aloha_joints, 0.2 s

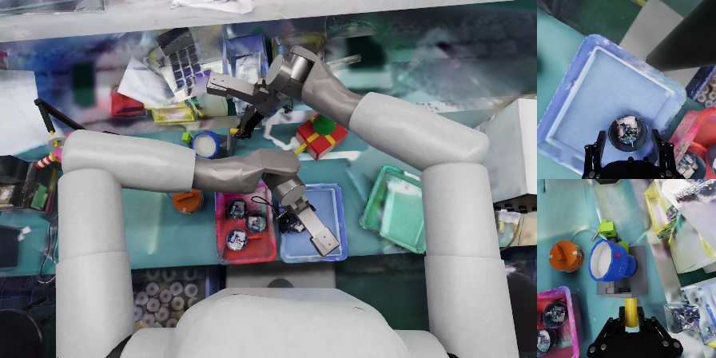R joints 88 5 -110 -55 69 35 44, 479 113 118, -8 52 -85, 97 -14 -18, 18. L joints -87 14 112 -103 -21 25 -57, 238 -49 52, -22 -15 -97, -58 82 0, 69. Camera 138 3 855, 27 4 -96, 1 -100 -4
[-1.513, 0.243, 1.959, -1.800, -0.358, 0.443, -0.988, 0.98, 1.534, 0.091, -1.918, -0.964, 1.213, 0.605, 0.761, 0.26]

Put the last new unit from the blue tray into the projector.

[-1.507, 0.237, 1.964, -1.792, -0.352, 0.440, -0.982, 1.00, 1.534, 0.091, -1.918, -0.964, 1.213, 0.605, 0.761, 0.00]
